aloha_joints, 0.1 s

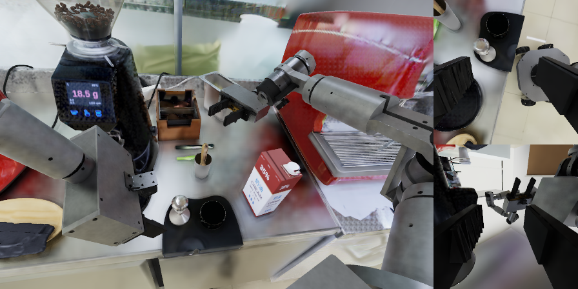R joints 2 64 -108 -45 -87 131 25, 587 -299 225, -34 94 7, -94 -34 0, 46. L joints -29 79 -18 -100 -92 74 -20, 402 -51 206, -5 -43 -90, -99 11 0, 72. Base. Head -30 48. Camera 210 -26 574, 57 -42 -71, -48 -87 14
[-0.505, 1.373, -0.316, -1.743, -1.600, 1.297, -0.340, 1.00, 0.036, 1.122, -1.882, -0.788, -1.520, 2.287, 0.437, 0.64, 0.000, 0.000, 0.000, -0.524, 0.836]

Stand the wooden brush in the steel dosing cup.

done
